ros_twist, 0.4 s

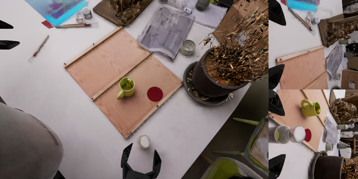R 234 -287 151, 82 33 -47, 37 -93 0, 92. L 264 452 253, 75 -29 -60, -37 -93 -2, 92. Camera 223 -243 797, 26 20 -94, 61 -80 0

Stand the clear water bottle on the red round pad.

right_twist: {linear: {x: 0.021, y: 0.010, z: -0.046}, angular: {x: 0.00, y: 0.00, z: 0.00}}
right_gripper: {position: 0.092}
left_twist: {linear: {x: 0.000, y: 0.000, z: 0.000}, angular: {x: 0.00, y: 0.00, z: 0.00}}
left_gripper: {position: 0.092}
